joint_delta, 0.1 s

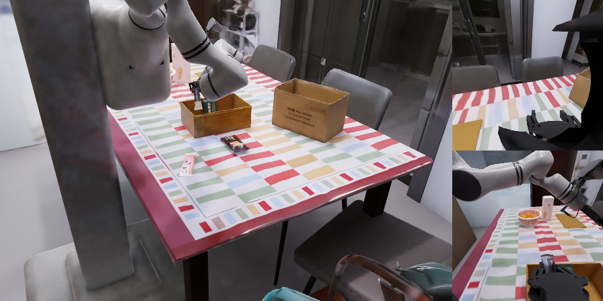R joints 35 120 -125 -82 -114 -48 134, 263 170 146, 4 82 -57, 100 -5 0, 20. L joints -22 -118 52 72 134 58 -128, 527 304 151, 78 -25 -57, -29 -96 2, 62. Camera -262 -1012 622, 42 76 -49, 88 -48 1

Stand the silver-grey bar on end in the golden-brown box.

R497509495526508515474494
